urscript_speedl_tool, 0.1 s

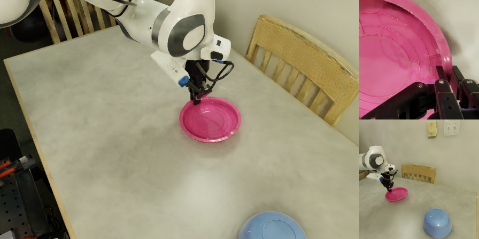R 46 631 668, 3 100 0, -50 1 87, 11. Camera 677, 0 73 68, 100 0 0

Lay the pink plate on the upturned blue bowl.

speedl(in_tool([0.048, -0.234, -0.104, 0.00, 0.00, -0.03]), a=5)
rq_move(255)
